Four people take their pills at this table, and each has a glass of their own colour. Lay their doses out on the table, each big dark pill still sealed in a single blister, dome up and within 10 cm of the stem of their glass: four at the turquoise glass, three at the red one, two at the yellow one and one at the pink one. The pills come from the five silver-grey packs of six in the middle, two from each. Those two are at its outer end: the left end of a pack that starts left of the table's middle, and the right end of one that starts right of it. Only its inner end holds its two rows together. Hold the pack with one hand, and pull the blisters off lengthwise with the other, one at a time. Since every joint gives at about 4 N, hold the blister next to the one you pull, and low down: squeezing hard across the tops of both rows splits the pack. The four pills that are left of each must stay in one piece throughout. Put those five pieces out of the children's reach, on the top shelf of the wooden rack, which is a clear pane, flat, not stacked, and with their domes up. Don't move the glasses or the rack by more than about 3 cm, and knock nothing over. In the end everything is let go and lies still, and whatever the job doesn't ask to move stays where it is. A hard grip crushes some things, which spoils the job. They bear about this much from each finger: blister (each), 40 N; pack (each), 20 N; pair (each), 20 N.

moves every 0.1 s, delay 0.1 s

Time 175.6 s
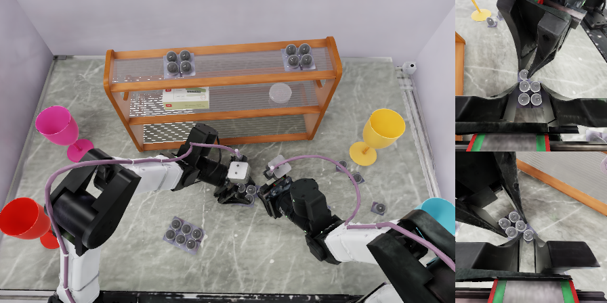C564 R521708322444547568578503563023 L516708320591535478477497403049

R503501499500501499495
R504501498500500499505
R509501497
R512501496499499498500
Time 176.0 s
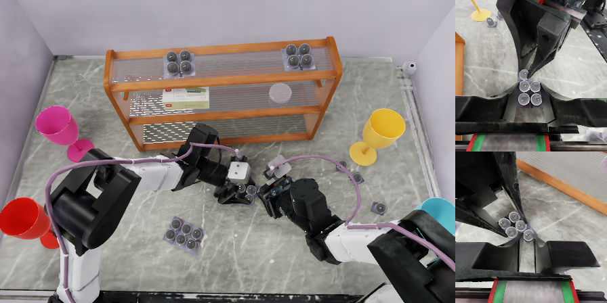C564 R521708322444547568578503563023 L516708320591535477477497403049

R516497495
R519494495500500499500 L499500502
R520492496500503499500 L496493505500497501500
R518492498500506499500 L493486507499495502500
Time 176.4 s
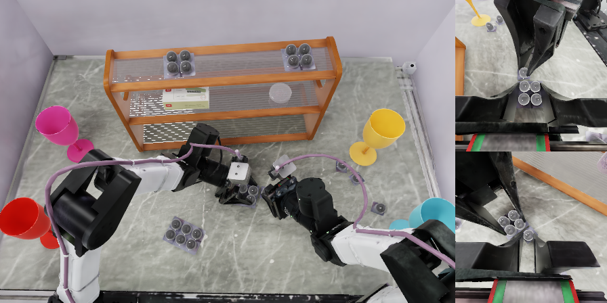C564 R526705322445547569579503561023 L516707319591534476475497403049

R520490495497512498500 L488466511501488501500
R527490493495519497500 L483446515503481500500
R540491495493531497500 L475436518504469500500
R548495497492541497500 L471432524504460500500
